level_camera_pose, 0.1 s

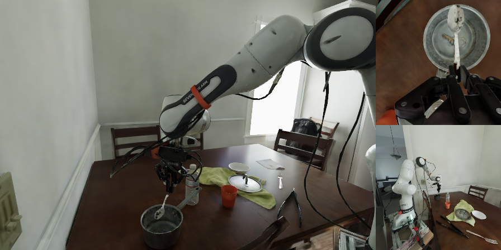R -56 378 623, -3 100 -9, -95 0 32, 12. Camera 556, 1 21 98, 100 -3 0
R486595406497600491405500532012

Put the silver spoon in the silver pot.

R484597409498600491406501534000
